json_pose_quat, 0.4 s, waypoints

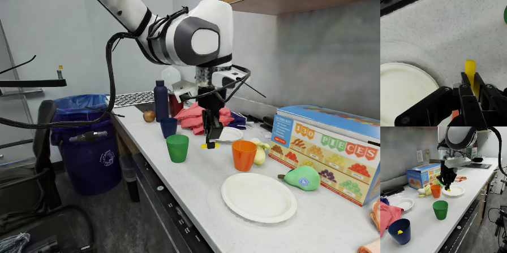R 557 -12 106, 2 3 -100, 56 83 4, 11. Camera 178 -342 357, 63 69 -37, 73 -68 -1
{"arm": {"position": [0.557, -0.012, 0.106], "rotation": [0.004, 0.293, 0.956, 0.017], "gripper": 0.011}}

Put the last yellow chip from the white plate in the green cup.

{"arm": {"position": [0.544, 0.110, 0.111], "rotation": [0.003, 0.189, 0.982, 0.001], "gripper": 0.000}}
